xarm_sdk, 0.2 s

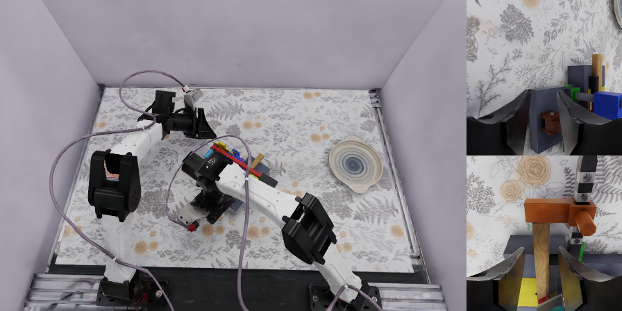R 249 68 73, -22 15 -96, 60 80 -1, 38. L 499 104 87, 31 -80 -51, -47 -60 65, 32. Camera -5 10 909, 46 2 -89, 2 -100 0
right.set_servo_cartesian([249.4, 68.4, 72.9, -179.2, -15.5, 142.7])
right.set_gripper_position(348)
left.set_servo_cartesian([499.1, 103.8, 87.3, 128.2, -34.2, -2.8])
left.set_gripper_position(292)

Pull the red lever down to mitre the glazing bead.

right.set_servo_cartesian([253.4, 62.8, 96.7, -179.6, -15.9, 142.1])
right.set_gripper_position(347)
left.set_servo_cartesian([499.2, 103.9, 87.0, 128.3, -34.2, -2.8])
left.set_gripper_position(300)
